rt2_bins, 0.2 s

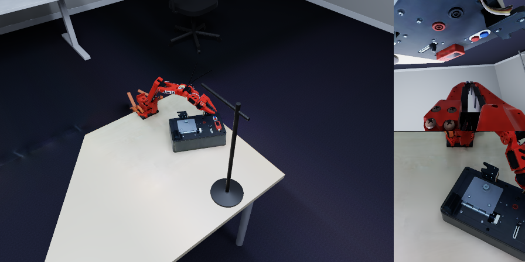R 329 169 148, 74 42 -52, -40 90 15, 0. Camera 1100 -510 1074, -56 42 -71, 61 80 0

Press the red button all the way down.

0 124 133 115 113 141 137 255
